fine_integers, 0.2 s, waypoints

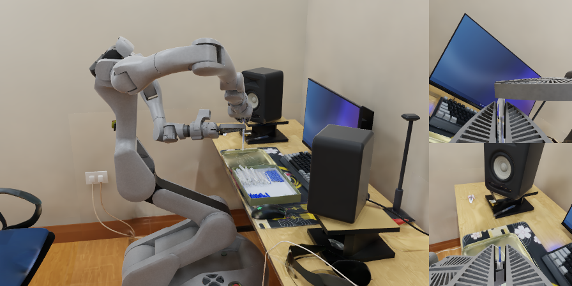R 499 137 224, 28 74 -61, 95 -30 7, 15. L 491 126 193, 96 -27 11, -28 -77 57, 11. Camera 108 -1759 819, 13 93 -34, 99 -13 0
49899,13743,22358,-19627,-14817,-10247,1468,49148,12553,19335,17278,2939,17724,1103

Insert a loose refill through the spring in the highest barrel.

49898,13949,22631,-19619,-14721,-10249,1644,49152,12565,19309,17295,2958,17721,4
